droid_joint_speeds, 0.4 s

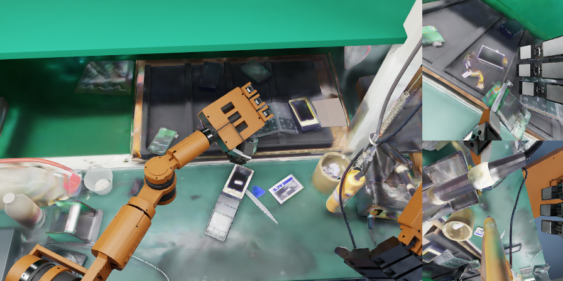R joints 151 -44 -134 -59 130 137 -132, 323 -431 125, 56 2 -83, 1 -100 -2, 114, tips -129 -30 147, -227 -163 111, -204 -195 108, -175 -220 96. L joints -120 -109 -69 48 -88 -22 -59, 611 -82 81, 12 34 -93, 99 -9 10, 68, tips -134 54 133, -160 129 122, -137 160 128, -110 183 117. Camera 66 14 938, 54 -3 -84, -6 -100 0

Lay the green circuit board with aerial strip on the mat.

[0.00, 0.00, 0.00, 0.00, 0.00, 0.00, 0.00, 0.00, 0.000, 0.000, 0.000, 0.000, 0.000, 0.000, 0.000, 0.000, 0.000, 0.000, 0.000, 0.000, 0.03, -0.01, -0.01, 0.03, -0.03, 0.01, 0.04, 0.64, 0.002, 0.011, -0.007, 0.023, -0.023, -0.007, 0.055, -0.056, -0.009, 0.054, -0.057, -0.002]
